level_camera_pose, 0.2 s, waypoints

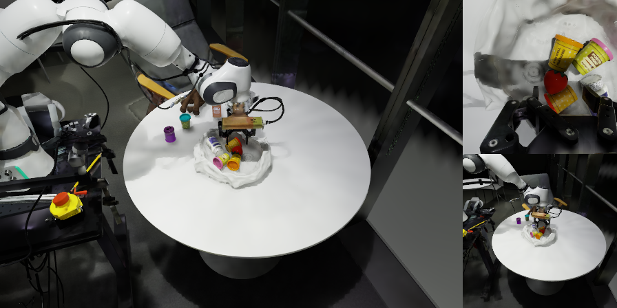R 20 824 901, 0 100 -1, -100 0 -5, 66. Camera 901, 0 70 71, 100 0 0
R505706475500600499400500495066

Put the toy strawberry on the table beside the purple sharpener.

R505707475500600500400500494066
